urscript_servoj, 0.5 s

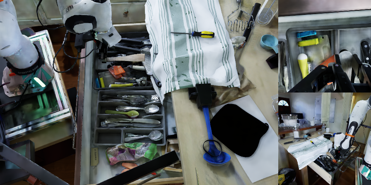R joints -3 0 -4 -168 -6 164 21, 306 -37 -81, -9 -1 -100, 40 92 -5, 27. Camera 208 -688 808, 18 42 -89, 92 -39 0
servoj([-0.0547, 0.0075, -0.0735, -2.9318, -0.0984, 2.8702, 0.3709])
rq_move(175)

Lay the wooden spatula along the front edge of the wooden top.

servoj([-0.0666, -0.0731, -0.0799, -2.9464, -0.0842, 2.8104, 0.3952])
rq_move(255)
